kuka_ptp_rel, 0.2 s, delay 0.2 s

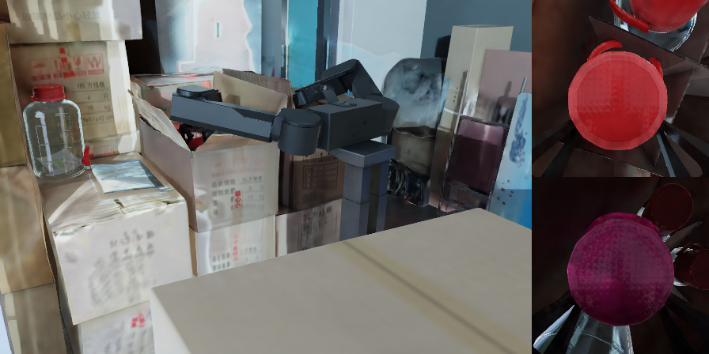R joints 74 145 -47 -67 -110 14 43, 595 -266 778, 30 21 -93, 58 -81 1, 99. L joints 101 -34 -102 89 111 64 -55, 566 204 843, 36 5 -93, 17 -99 1, 100. Camera -959 1178 1343, 70 -62 -34, -66 -75 0

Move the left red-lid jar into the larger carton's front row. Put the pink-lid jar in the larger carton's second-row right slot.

R: PTP_REL {A1 0.41, A2 1.08, A3 -0.02, A4 1.67, A5 -0.44, A6 0.58, A7 0.34}
R: GRIP(99.4)
L: PTP_REL {A1 0.00, A2 -0.02, A3 0.03, A4 -0.02, A5 0.04, A6 -0.08, A7 -0.05}
L: GRIP(96.9)
